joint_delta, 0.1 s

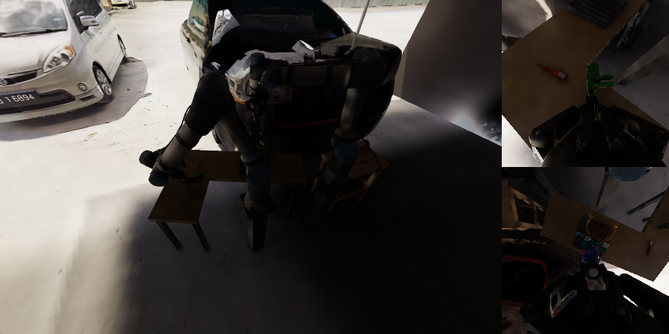R joints -37 -96 -90 -84 90 232, 433 95 876, 0 -1 -100, -1 100 -1, 33. L joints -17 -114 -114 -68 75 -211, 312 584 585, 12 -48 -87, -96 -27 2, 9. Camera -509 482 1448, 66 -24 -71, -35 -94 0

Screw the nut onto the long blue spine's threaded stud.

R501501500499500485467 L500500500500500500491
